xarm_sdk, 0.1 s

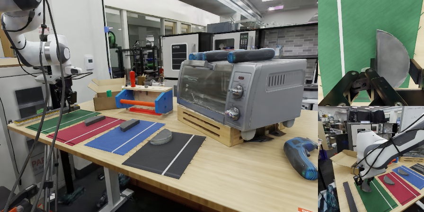R 551 496 38, -1 4 -100, -1 100 4, 50. Camera -16 -410 305, 81 52 -28, 53 -85 -5
arm.set_servo_cartesian([551.2, 496.2, 38.1, 177.8, -0.5, -179.5])
arm.set_gripper_position(501)

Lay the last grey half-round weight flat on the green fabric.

arm.set_servo_cartesian([555.9, 498.7, 29.0, 180.2, -0.1, -181.0])
arm.set_gripper_position(95)
